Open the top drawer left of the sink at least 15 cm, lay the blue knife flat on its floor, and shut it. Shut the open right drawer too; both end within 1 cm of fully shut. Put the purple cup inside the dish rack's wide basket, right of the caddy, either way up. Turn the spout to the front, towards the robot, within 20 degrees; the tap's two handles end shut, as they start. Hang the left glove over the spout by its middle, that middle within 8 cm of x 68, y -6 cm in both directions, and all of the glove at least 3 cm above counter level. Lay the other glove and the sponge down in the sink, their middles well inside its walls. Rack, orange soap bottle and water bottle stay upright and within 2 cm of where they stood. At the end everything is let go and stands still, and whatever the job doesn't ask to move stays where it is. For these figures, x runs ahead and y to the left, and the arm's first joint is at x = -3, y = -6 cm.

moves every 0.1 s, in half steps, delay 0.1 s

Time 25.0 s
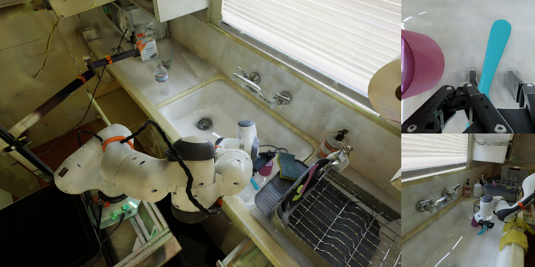C552 R562749373520595474424498435043e492619310

R500500500500500500500
hold
hold
hold
R500500500
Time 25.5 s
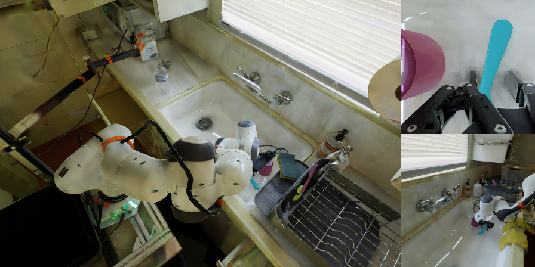C552 R562749373520595475424499435043e492619310

R500498500
R500498500500500500460
R499498498500500500460
R499500498498500501461
R499500498498500501470
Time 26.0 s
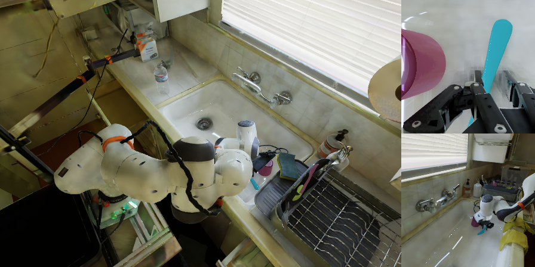C552 R562749373520595475424499435026e492619310

R499500498498500501479
R499502498498500501485
R499502498498500501485
R499502498498500501485
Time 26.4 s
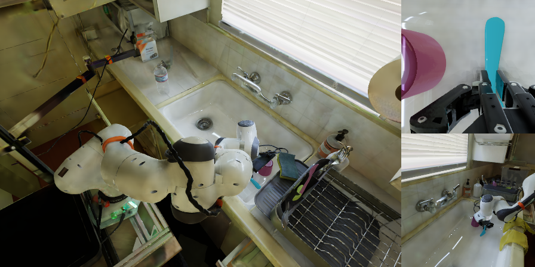C552 R562748374520595475424499435015e492619310

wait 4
R496454506
R490408516
R477366522499498498490
R466340521498494496490
R446338517496488497490
